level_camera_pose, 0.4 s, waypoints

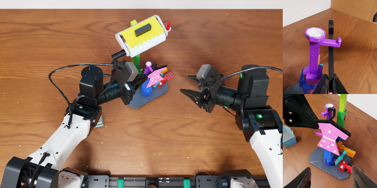R 138 662 262, -78 41 47, 51 -1 86, 44. L 6 696 298, 85 26 46, 50 -15 -85, 4. Camera 909, 0 94 33, 100 0 0
R535665316422541547551499586044 L502674324585526546550485415004

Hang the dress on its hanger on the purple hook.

R535665315422542546551499586044 L500674323585526546550485415000
